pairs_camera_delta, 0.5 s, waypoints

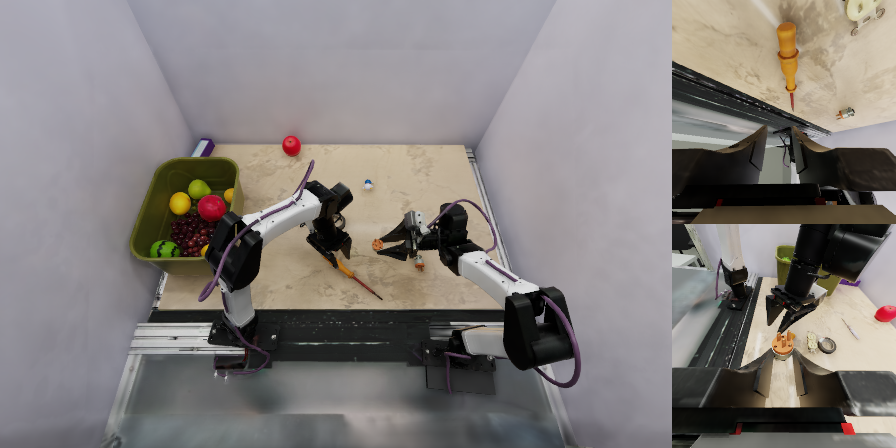R 125 61 856, -99 4 10, 1 -90 44, 32. L 13 105 908, 16 66 74, 72 -59 37, 35. Camera 953, 1 -52 -86

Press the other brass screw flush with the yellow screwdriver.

R: position x=+25 y=-38 z=-8 rotation rx=-5.9 ry=+3.5 rz=+0.1 grip=-32 | L: position x=+8 y=+11 z=+36 rotation rx=+7.8 ry=-9.9 rz=+0.6 grip=+8
